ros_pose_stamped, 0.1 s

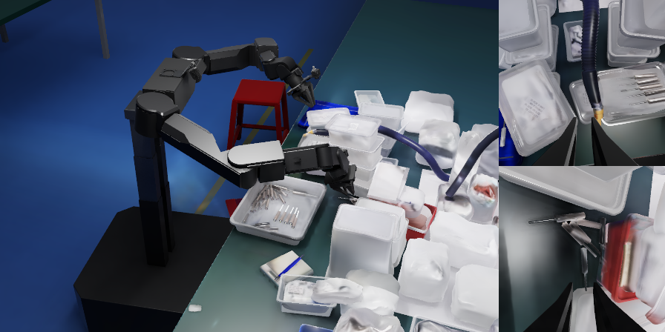R 766 -185 96, 42 19 -89, 91 -15 39, 21. L 598 164 226, 64 -19 -75, -28 -96 0, 15. Base. Camera 729 -1754 1248, -16 81 -56, 98 19 0
right_pose: {position: {x: 0.7664, y: -0.1846, z: 0.0956}, orientation: {x: 0.724, y: 0.647, z: 0.227, w: 0.070}}
right_gripper: {position: 0.0208}
left_pose: {position: {x: 0.5979, y: 0.1641, z: 0.2260}, orientation: {x: 0.926, y: -0.133, z: 0.351, w: 0.050}}
left_gripper: {position: 0.0147}
base: {forward: 0.0000, left: 0.0000, turn_left: 0.000}

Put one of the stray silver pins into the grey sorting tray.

right_pose: {position: {x: 0.7737, y: -0.1764, z: 0.0954}, orientation: {x: 0.716, y: 0.654, z: 0.233, w: 0.077}}
right_gripper: {position: 0.0224}
left_pose: {position: {x: 0.5979, y: 0.1641, z: 0.2259}, orientation: {x: 0.926, y: -0.133, z: 0.350, w: 0.050}}
left_gripper: {position: 0.0149}
base: {forward: 0.0000, left: 0.0000, turn_left: 0.001}
